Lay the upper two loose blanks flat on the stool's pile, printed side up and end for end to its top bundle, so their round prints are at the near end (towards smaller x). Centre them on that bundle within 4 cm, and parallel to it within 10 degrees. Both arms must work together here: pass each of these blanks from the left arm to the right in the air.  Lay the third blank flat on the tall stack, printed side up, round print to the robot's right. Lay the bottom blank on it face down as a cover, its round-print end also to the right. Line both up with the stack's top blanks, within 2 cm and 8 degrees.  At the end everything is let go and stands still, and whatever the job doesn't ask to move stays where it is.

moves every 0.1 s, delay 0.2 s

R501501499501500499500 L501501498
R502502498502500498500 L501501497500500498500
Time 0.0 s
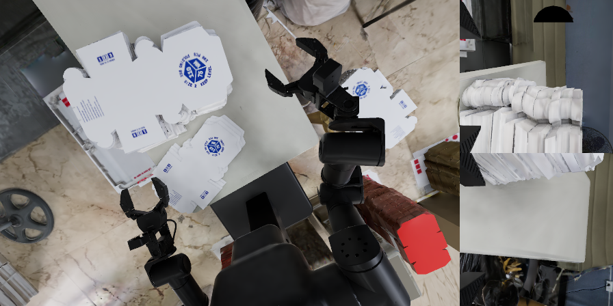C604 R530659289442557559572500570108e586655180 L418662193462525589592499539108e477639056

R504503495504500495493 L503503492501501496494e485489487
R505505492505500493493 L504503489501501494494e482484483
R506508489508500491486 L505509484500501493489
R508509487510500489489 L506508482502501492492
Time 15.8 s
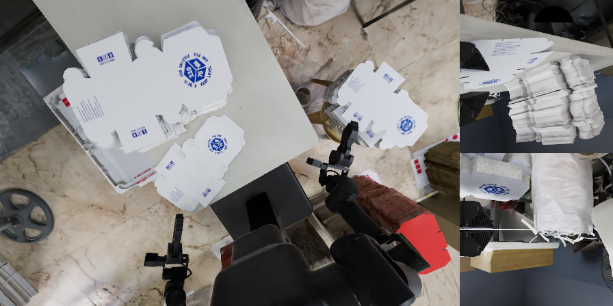C604 R625710235531510595504401509002e619628136 L447680144515515598530405510029e465605036

R511526499501505501500 L489508487499498503500
R511528499500505501500 L489509487499498503500
R506519501501503501500e494513516 L492506491
R504515501501503500500e496511515 L493505493499498502500
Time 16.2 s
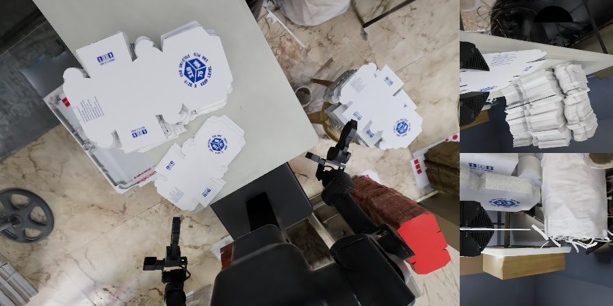C604 R629719234536510593506401509002e614635140 L443682139512516598532406511029e466605036

R502514502 L493505493
R502512502 L495505494
R504510501500501501500 L495504495500499501500
R503508501 L496502496
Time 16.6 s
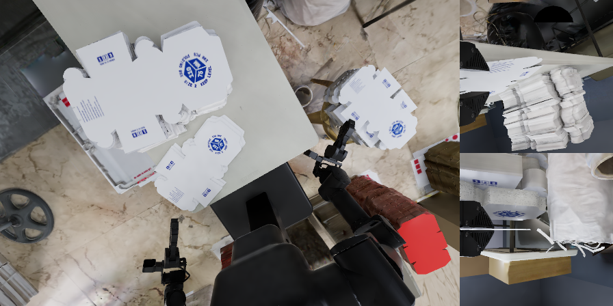C604 R631725234539510592506401508002e611640145 L441684136510517598534407513029e467605036

R502506500501502500500 L497502496
R501506500 L497503496499499501500
R499507500e498504509 L496503497
R500507500e499504510 L496503496
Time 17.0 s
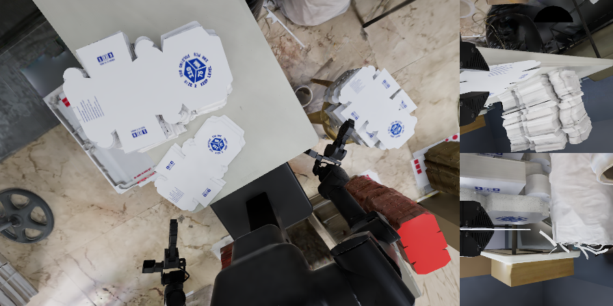C604 R632728234541509591507400507002e609642148 L440685135509517598534407513029e467606036

R499504502 L497502497
R500501502
hold
hold
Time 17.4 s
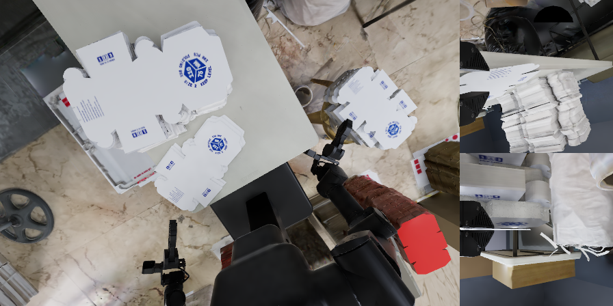C604 R631730234540510591507401507002e609643150 L439686134509518598535407514029e467606036

hold
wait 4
R501499501493500503514 L500502502501500498500
R501498501486500506509 L501504503502499496500
R502495500485499507509 L502508507505499490500
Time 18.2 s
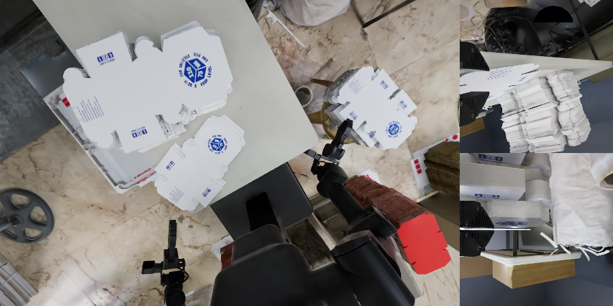C604 R631731235540517590510402514006e613639148 L439686135509517598533407513029e466608037

R502496499485499507505 L502512510506499485500
R502498500484500507507 L501515512506499484500
R501498502484500507506 L502514512507498484500
R501497503485500507508 L503512514506499487494
